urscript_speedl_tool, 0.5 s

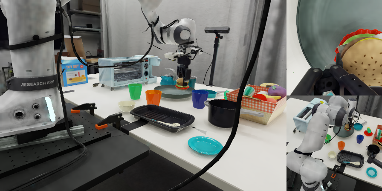R 228 220 1014, -2 100 3, -20 -4 98, 63. Camera 296, 0 28 96, 100 0 0

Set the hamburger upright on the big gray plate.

speedl(in_tool([0.000, -0.001, 0.036, 0.01, 0.00, 0.01]), a=5)
rq_move(188)
